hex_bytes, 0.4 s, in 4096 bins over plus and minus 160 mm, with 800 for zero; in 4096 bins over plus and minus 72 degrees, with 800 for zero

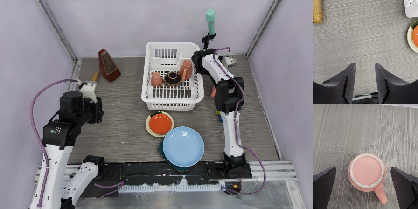R 344 834 640, 88 46 13, 15 1 -99, 88. L -260 691 370, 12 64 76, 99 0 -15, 33. Camera 958, -2 87 50, 100 2 0

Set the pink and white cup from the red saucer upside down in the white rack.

8088008008067FD7FD000800800800800800800A2C
